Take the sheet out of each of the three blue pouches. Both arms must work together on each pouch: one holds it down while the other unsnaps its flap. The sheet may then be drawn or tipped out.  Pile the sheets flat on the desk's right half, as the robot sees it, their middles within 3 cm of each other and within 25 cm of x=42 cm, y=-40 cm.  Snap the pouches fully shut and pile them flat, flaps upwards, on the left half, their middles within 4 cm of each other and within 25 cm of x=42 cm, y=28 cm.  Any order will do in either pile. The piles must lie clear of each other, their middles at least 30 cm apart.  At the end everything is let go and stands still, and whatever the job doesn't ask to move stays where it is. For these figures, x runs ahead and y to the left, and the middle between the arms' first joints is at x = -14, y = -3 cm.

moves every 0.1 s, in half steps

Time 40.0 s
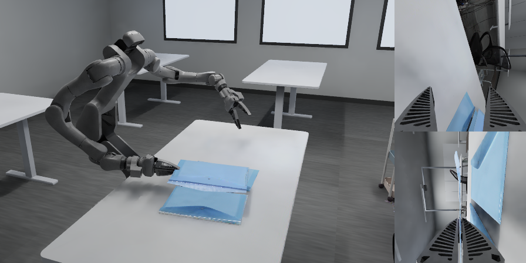C520 R480689633598503482497600500005e334634678 L570672757545559433534419452118e455609843

R483506457501508496500
R483508457501508497500e509508507
R491504476 Le495510498
R493502479499504498500 Le495512498
R492504477
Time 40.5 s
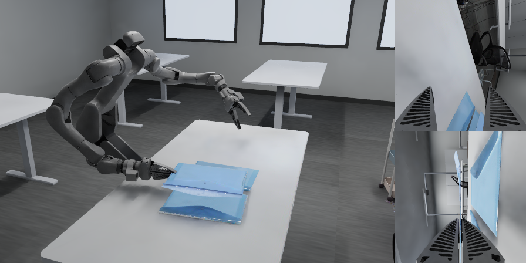C520 R476690626597501477499600500005e335635679 L570673756545559433534419452118e455610843

R493504475499504498500
R495502480
R496502482499504498500
R496502484
R496502484
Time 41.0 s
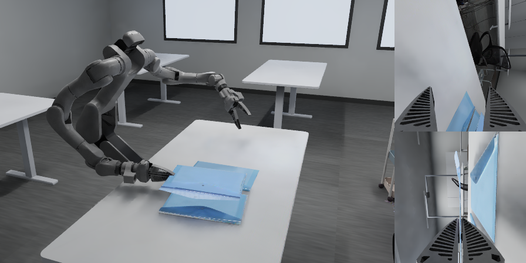C520 R475690622597500475500600500005e336636679 L570672756545559433534419452118e455610843

R496502482500504500500
R497502486
R498500488
R499500490
R500502494
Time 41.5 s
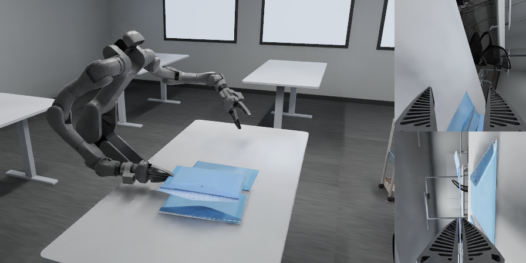C520 R474690620597500474500600500005e336636679 L570672756545559433534419452118e455610843

R501502496
R501502496
hold
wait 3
R499500498517500494500
R499500498533500490500
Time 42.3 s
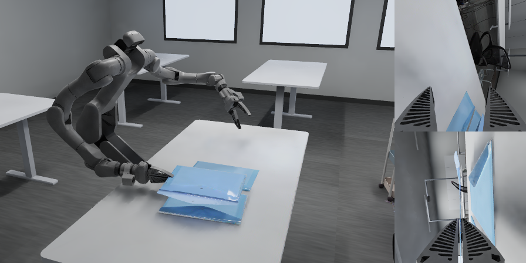C520 R474691619596500473502600508005e336636678 L570672756545559433534419452118e455610843

R502498506525498493500
R502500506511498496500
hold
R501500502504500499500
R501498504506500498500
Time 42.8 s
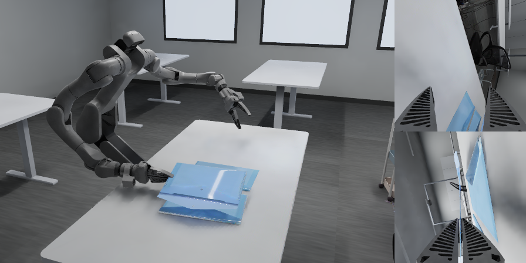C520 R474691619596500473505598518005e337636677 L570672756545559433534419452118e455610843

R501498504
R501498504504498499500
R501500502506500498500
R500500500506500500500
hold
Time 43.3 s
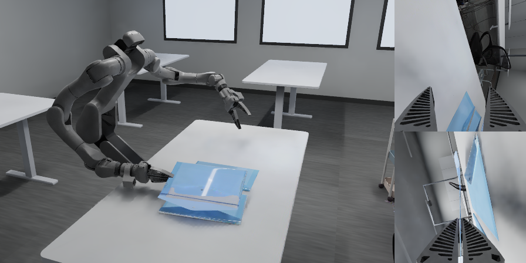C520 R474691619596500473506598521005e337636677 L570672756545559433534419452118e455610843

R500498500506500498500
R498500501506500498500
R498502501516500496500
R497500499525500493500
R499502503527498492500
